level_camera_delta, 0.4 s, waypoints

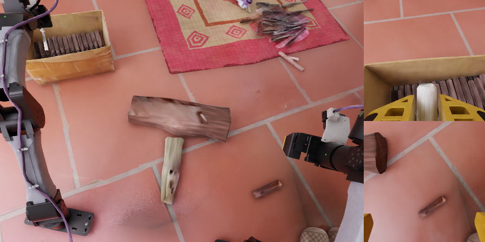R 394 542 209, 10 87 49, 98 0 -20, 93. L -430 618 694, -19 55 81, 97 0 23, 17. Camera 865, 10 89 44, 99 -11 0

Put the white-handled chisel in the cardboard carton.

R500500500 L494574520492502498484
